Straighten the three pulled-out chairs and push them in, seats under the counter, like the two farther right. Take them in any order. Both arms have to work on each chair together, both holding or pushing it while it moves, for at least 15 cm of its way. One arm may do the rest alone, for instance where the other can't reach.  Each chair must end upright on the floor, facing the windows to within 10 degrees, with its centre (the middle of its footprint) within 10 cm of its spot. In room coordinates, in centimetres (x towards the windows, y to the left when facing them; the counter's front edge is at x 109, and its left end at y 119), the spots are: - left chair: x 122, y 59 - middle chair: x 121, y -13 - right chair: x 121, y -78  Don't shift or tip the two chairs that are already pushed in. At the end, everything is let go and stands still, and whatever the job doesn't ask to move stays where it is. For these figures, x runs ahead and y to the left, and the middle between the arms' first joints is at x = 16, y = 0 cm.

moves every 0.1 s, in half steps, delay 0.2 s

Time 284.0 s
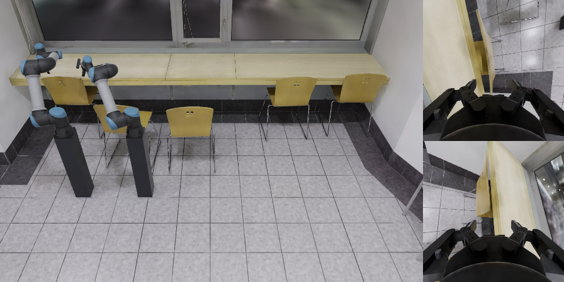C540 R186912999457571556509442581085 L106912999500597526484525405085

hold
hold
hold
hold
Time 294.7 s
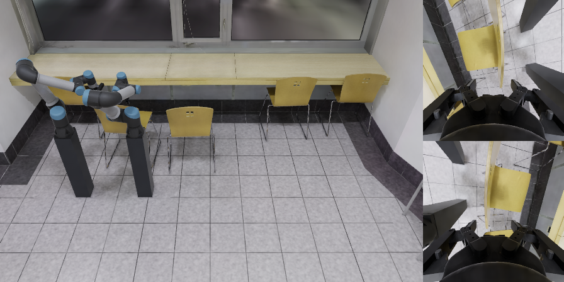C540 R314924889503597525495476597085 L245924896502597526475525407085

R500546500 L498544504
R500546500 L498544504
R500548498 L498544504
R498550498 L498546504
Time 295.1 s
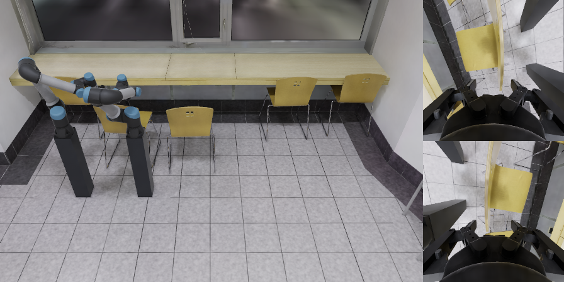C540 R314929889503597525495475597085 L245930897503597526475525407085

R498552498 L498548504
R498554498 L496550504
R498554498 L496552504
R498546498 L496544502
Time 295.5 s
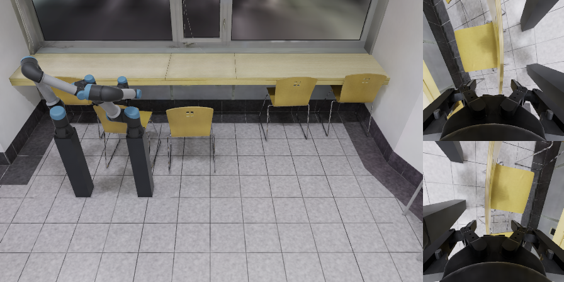C540 R314935890503597525495475597085 L245935897503597526475526407085

R500536506 L499534510
R501528516 L501526518
R503520520 L500518524
R503514520 L500512524
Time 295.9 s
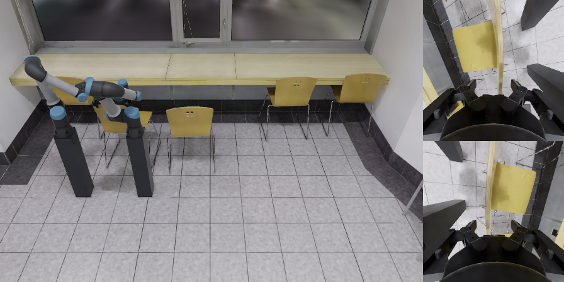C540 R314940890503597525495475597085 L245940898502597526475526407085

R505508520 L502506524
R505504520 L502502524
R505502520 L504500524
R502502522 L504500522
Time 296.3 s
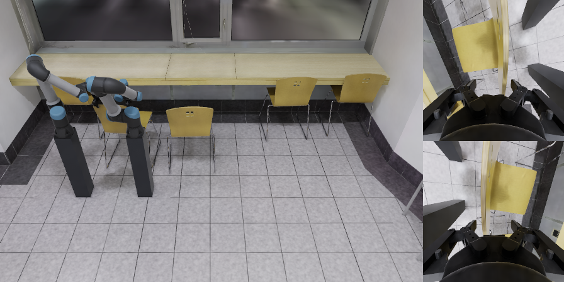C540 R314942893502597524495476597085 L245942900502597526475525407085

R502500522 L504500522
R502500522 L504500522
R504500524 L506500524
R504500528 L506500528502500498500
